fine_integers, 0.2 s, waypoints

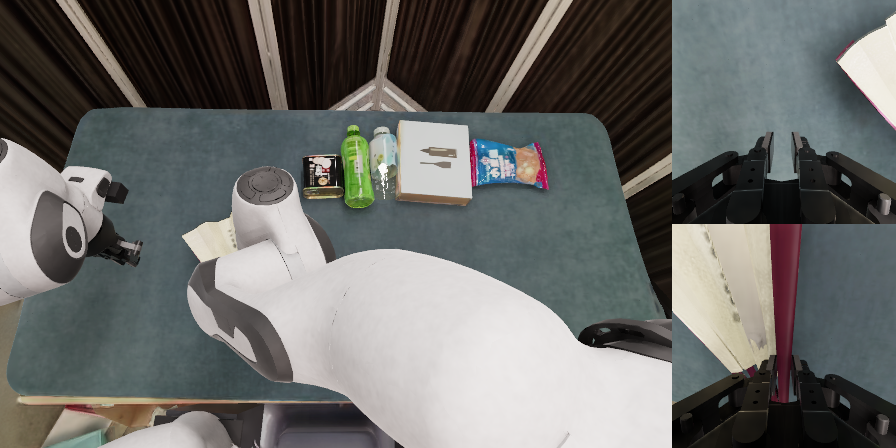R 305 134 106, -17 13 -98, 14 -98 -15, 14. L 330 393 154, -4 -1 -100, -8 -100 2, 18. Camera 147 -4 846, 37 1 -93, 6 -100 1
30459,13385,10639,-29817,-2341,2408,1448,32965,39296,15369,31239,-1290,-613,1788

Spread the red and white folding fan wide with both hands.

31275,16969,9823,-29865,-3588,2835,0,33294,40271,13725,31230,629,-757,1197
